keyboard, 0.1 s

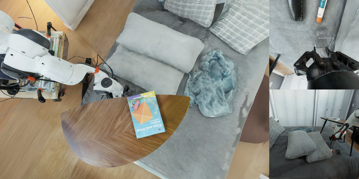R -72 986 86, 30 95 -13, 59 -7 80, 46. Camera 622, 0 99 13, 100 0 0

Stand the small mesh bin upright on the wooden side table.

> d1 f13 s5 x9
